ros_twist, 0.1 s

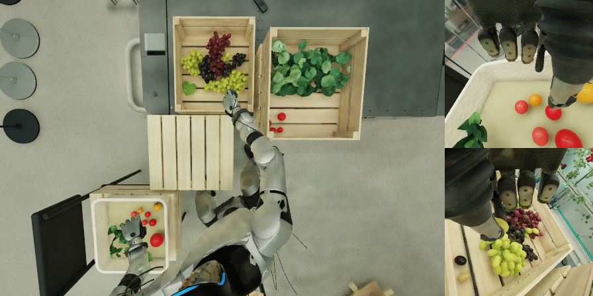R 334 -286 216, 5 -28 -96, 96 29 -3, 12, tips -22 78 138, -23 107 141, -20 81 88, -31 82 80, -48 89 77. L 123 351 270, -13 18 -97, 99 -7 -15, 46, tips 4 63 143, 3 125 144, 11 84 89, 24 88 82, 39 94 78. Camera 252 -172 987, -8 6 -99, -56 -83 0

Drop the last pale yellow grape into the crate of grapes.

right_twist: {linear: {x: 0.012, y: -0.017, z: 0.013}, angular: {x: -0.03, y: -0.03, z: -0.02}}
right_gripper: {position: 0.000}
right_thumb: {thumb_x: 0.000, thumb_y: 0.000, thumb_z: 0.000}
right_index: {index_x: 0.000, index_y: 0.000, index_z: 0.000}
right_middle: {middle_x: 0.000, middle_y: 0.000, middle_z: 0.000}
right_ring: {ring_x: 0.000, ring_y: 0.000, ring_z: 0.000}
right_little: {little_x: 0.000, little_y: 0.000, little_z: 0.000}
left_twist: {linear: {x: 0.000, y: 0.000, z: 0.000}, angular: {x: 0.00, y: 0.00, z: 0.00}}
left_gripper: {position: 0.049}
left_thumb: {thumb_x: 0.000, thumb_y: 0.000, thumb_z: 0.000}
left_index: {index_x: 0.000, index_y: 0.000, index_z: 0.000}
left_middle: {middle_x: 0.000, middle_y: 0.000, middle_z: 0.000}
left_ring: {ring_x: 0.000, ring_y: 0.000, ring_z: 0.000}
left_little: {little_x: 0.000, little_y: 0.000, little_z: 0.000}
